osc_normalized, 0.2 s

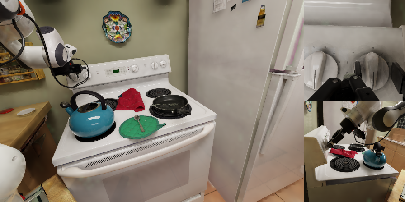R 472 588 199, 36 55 -76, -84 54 0, 42. Camera 108 -381 394, 68 59 -43, 62 -78 -9

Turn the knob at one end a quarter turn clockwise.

[0.000, 0.000, -0.002, 0.000, 0.000, 0.000, 0.05]
